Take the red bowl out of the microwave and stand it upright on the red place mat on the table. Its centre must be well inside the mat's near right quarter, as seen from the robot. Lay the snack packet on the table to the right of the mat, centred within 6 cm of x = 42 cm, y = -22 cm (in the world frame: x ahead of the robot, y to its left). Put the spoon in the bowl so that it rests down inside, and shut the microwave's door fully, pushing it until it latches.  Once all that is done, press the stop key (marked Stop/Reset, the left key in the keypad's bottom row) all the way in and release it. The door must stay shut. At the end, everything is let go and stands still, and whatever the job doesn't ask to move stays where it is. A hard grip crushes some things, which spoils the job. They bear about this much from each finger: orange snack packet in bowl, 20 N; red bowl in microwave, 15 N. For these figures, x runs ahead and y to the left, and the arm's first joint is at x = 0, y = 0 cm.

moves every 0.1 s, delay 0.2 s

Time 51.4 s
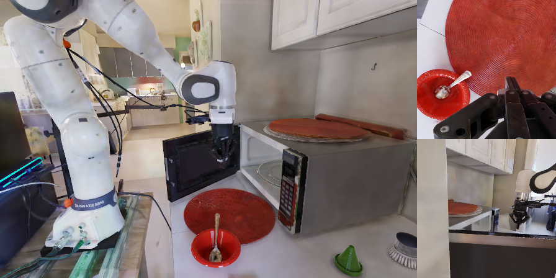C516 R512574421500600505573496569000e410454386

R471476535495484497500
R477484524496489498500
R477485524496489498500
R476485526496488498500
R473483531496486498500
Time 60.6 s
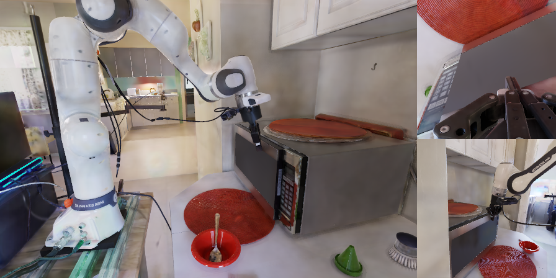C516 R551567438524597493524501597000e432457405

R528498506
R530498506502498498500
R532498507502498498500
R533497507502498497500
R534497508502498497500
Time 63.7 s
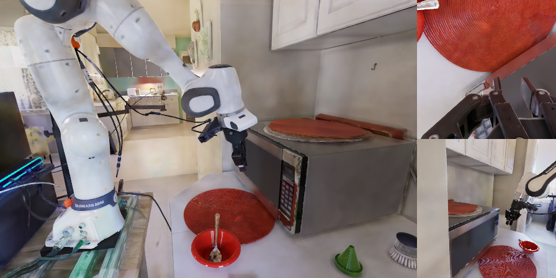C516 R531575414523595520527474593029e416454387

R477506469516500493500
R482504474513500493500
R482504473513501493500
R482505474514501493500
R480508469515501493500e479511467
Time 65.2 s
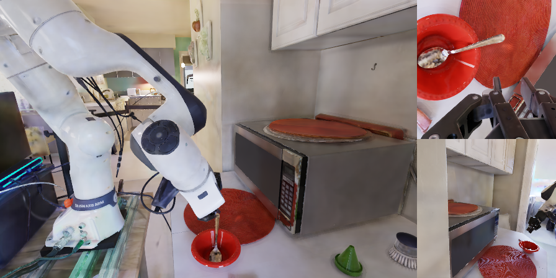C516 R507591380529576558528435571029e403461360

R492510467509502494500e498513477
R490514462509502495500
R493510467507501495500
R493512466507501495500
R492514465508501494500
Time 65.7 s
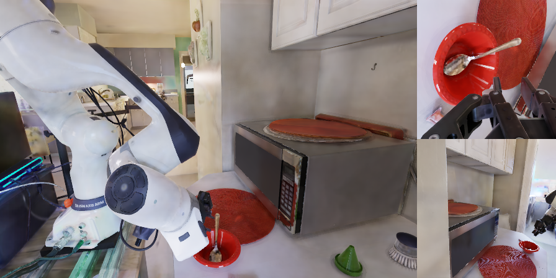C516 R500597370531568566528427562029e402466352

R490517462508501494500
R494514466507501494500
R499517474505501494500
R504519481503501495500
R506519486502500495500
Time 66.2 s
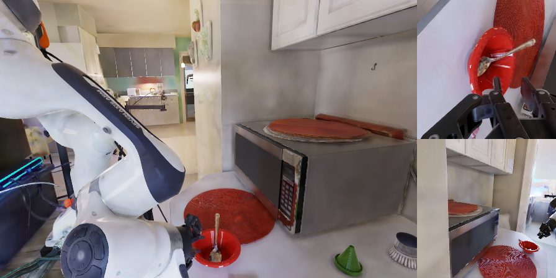C516 R493604359533561572528421554029e401472343

R507518487501500495500
R507516487499501495500
R507514486499501495500
R507512485498501496500
R507512484497502496500
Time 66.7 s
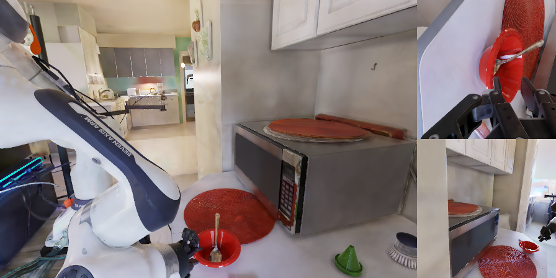C516 R492610358533557575527418550029e401479336

R508512484497502496500e494515488
R507513485497502496500e494515488
R508511485497502496500
R509508486497502496500
R509506486497502496500
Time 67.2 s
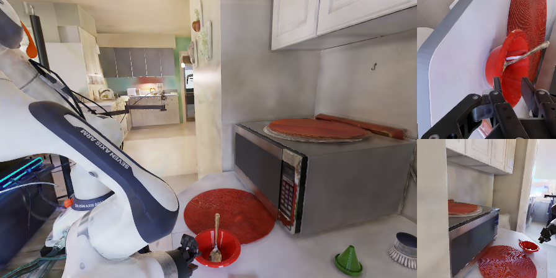C516 R492613357532556576527417550029e400482333

R509504486496502497500
R508504486496502497500
R508504487496502497500
R506503489497502497500
R504502493498501498500
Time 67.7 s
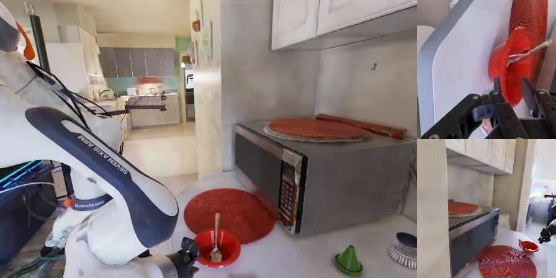C516 R492615356534556575526417550029e400484332

R502501497
hold
hold
hold
hold
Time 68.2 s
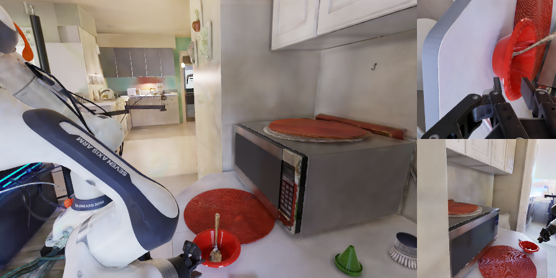C516 R494615354536557574525418552029e400485331

R504509511
R510518521
R513523528
R514525533
R514524531
R509517522
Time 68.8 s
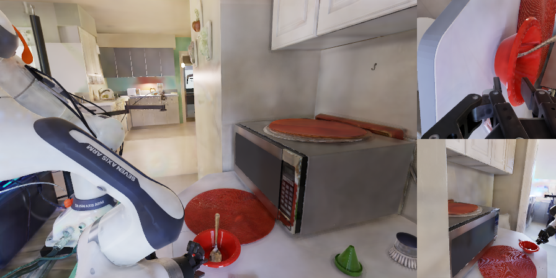C516 R496619358536558573525418552029e402488329

R507513516
R505510512
R502506508
R500504505
R499502503
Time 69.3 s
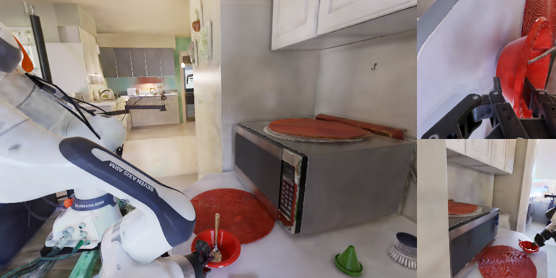C516 R500625365536557574525418551029e405494325

R498501502
R498501502499500500489
R498501502499500500489
R498501502500500500491
R499500502
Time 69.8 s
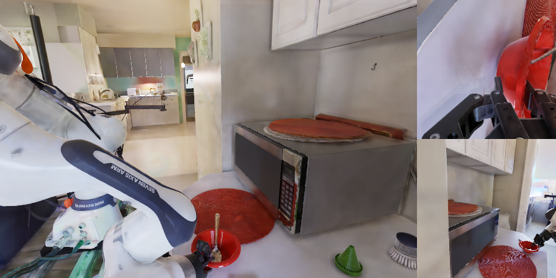C516 R500626366536557574525418551022e406495324

hold
hold
hold
hold
hold
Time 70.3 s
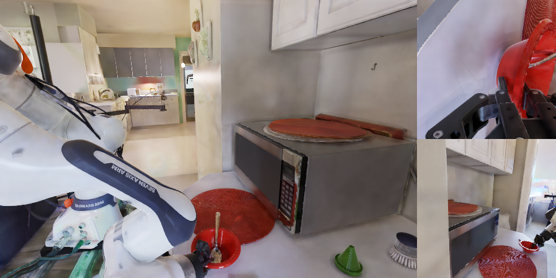C516 R500626366536557574525418551018e405495324

hold
R499493500
R499486499
R499480499
R499473499
R498476498
R496481499
R495486500
R495488501
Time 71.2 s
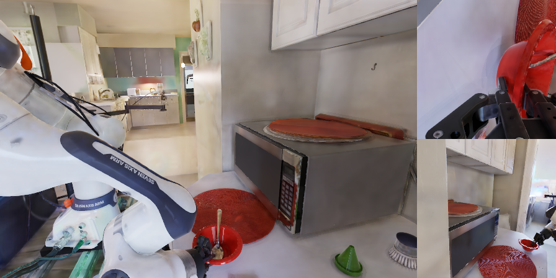C516 R501622366537557573524418552018e404492326

R496489501
R497489501
R497490500
R498493500
R499496500
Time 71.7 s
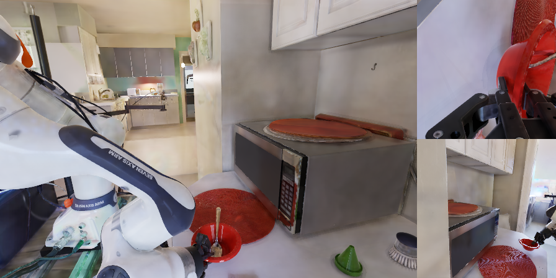C516 R500621366537557574524418552018e404491327

hold
hold
hold
hold
hold
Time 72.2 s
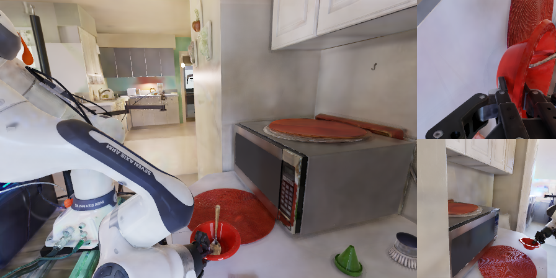C516 R500619366536557574525418551018e403489328

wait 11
R502501515499498500500
R504501530499496501500
R504501528498496501500
R505501534497496501500
R505500538497496501500
R504500540497496500500
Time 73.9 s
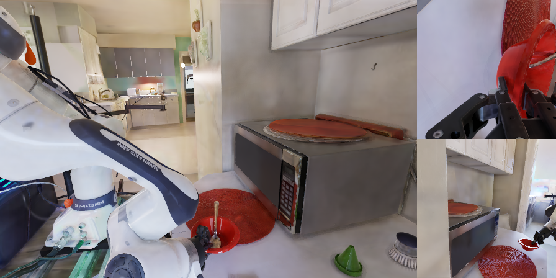C516 R500619373532557576523418552018e406489328

R504500544497495500500
R504500546497495500500
R504500545497495501500
R504503540497496501500
R504505533497497500500e517508496
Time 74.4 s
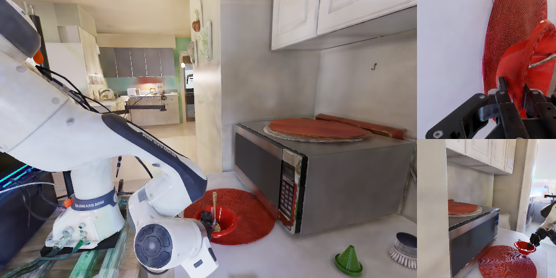C516 R502618389526558577519419555018e412489328

R504506526497498500500
R503506520
R502508512
R501510506
R501512502
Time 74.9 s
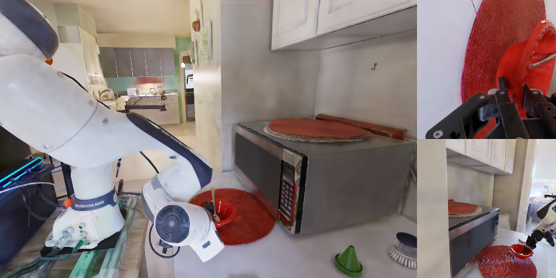C516 R502619400521560577517420558018e419490328

R500514501
R501512500
R502512499
R503512498
R503511498498499498500
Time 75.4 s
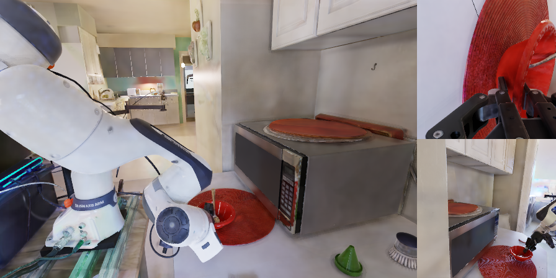C516 R502622402521560577519420557018e421493326

R503509498498499497500
R502507498498499497500
R502506498498499497512
R501505497498499497512
R501505497498499497510
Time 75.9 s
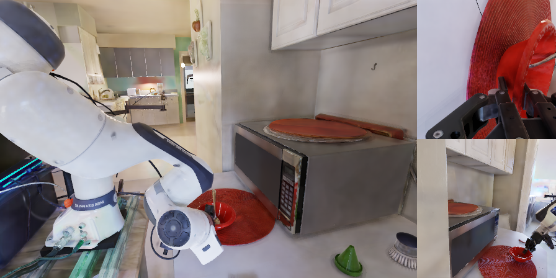C516 R502624402521560577520420557019e422494326

R501505498498499497500
R501503499
hold
hold
hold
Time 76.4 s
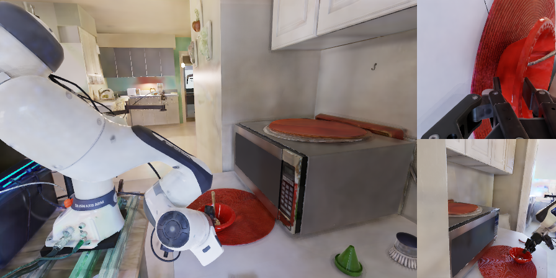C516 R503625402522561576517421559030e422495325

hold
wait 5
R496491487500500500507
R492482476500500500507
R488472464500500501506
R484463457
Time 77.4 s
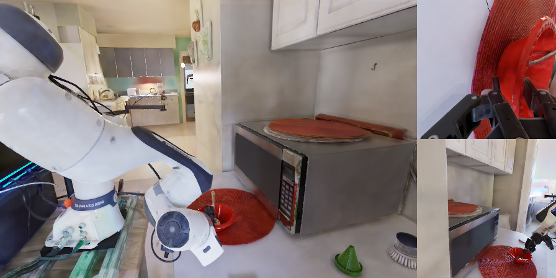C516 R503625401522561576516421559034e421495325

R495452460500504502500
R507444467499508503500
R521452484499511504463
R529463499500513505463
R532475510500513506466
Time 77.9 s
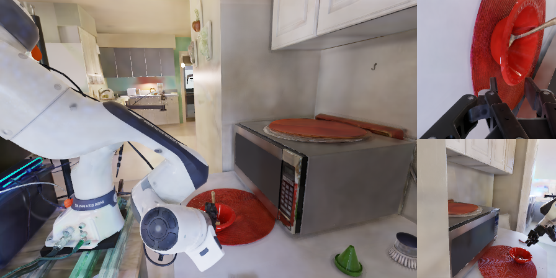C516 R506611386529561574517421558036e410486330

R525485511500510505475
R528490512501511505485e514501499
R534492512501512504495e519506496
R542491514501514503500
R537491513502512502500
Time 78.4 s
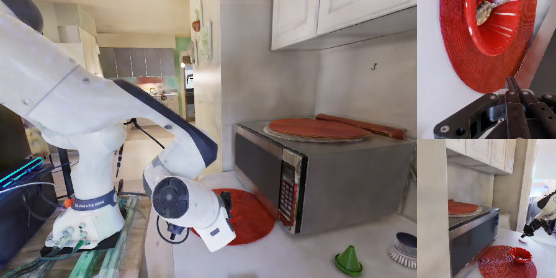C516 R518603387536563569526422557000e412482333

R539490514503512502500
R542490513504513502500
R545489513504514502500
R539490513504512502500
R535490513503511502500
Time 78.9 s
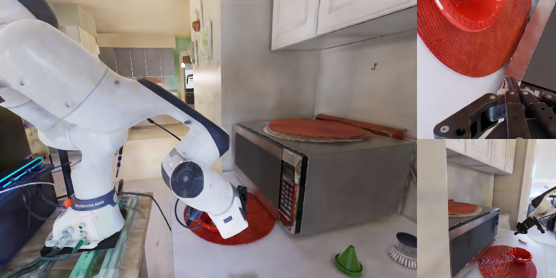C516 R531601391544565562534424555000e420484332

R531491510503510502500
R528492508503509502500
R524493508503508502500
R520494507503508502500
R517495506503507502500
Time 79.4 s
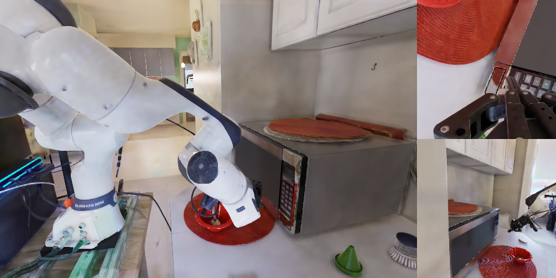C516 R543599394550565557540424552000e429487332

R514496506504506501500
R513496505504506501500
R513497505504506501500
R513497505503506502500
R511497506503505502500
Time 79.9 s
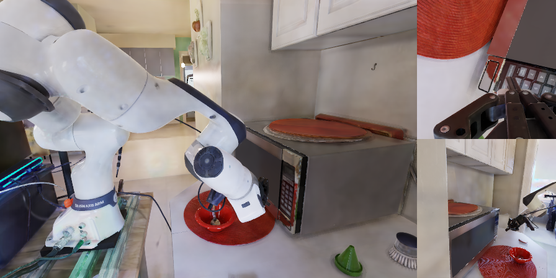C516 R548598395553565555542424549000e433488332

R508498505503504502500
R505498504503503502500
R503499502503503502500
R502499502503503502500
R502500502503503502500
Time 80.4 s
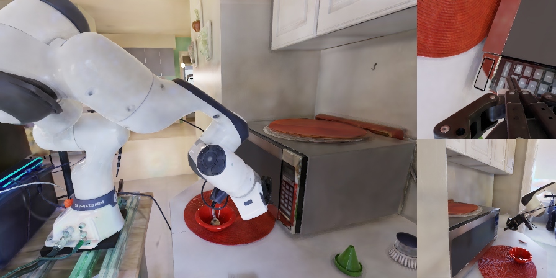C516 R550597396554565554543424548000e435489332

R502499503502502501500
R502499503
R501499502
hold
hold
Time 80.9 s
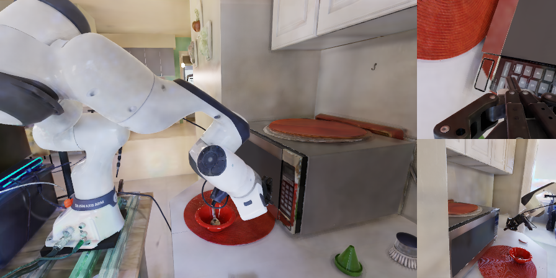C516 R551597396554564554545423546000e435490332

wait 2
R505510508
R510522516
R514533524
R512529520
R516528519
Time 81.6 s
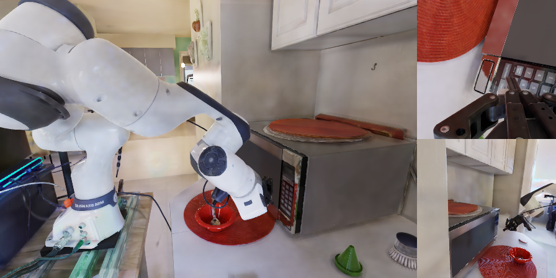C516 R552599399554565554546424545000e438492332

R518524514
R520521510499498498500
R517518507499498497500
R518513505498497497500
R517509502498497497500
